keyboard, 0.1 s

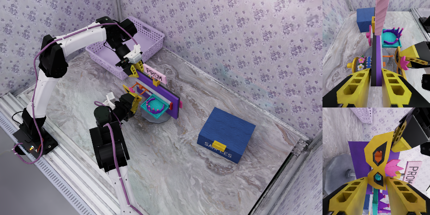R -112 932 681, 65 0 76, -2 -100 1, 37. L -100 883 778, 57 64 -52, -67 -2 -75, 18. Camera 1057, 0 82 57, 100 1 0

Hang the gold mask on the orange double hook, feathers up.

R> x4 L> x1
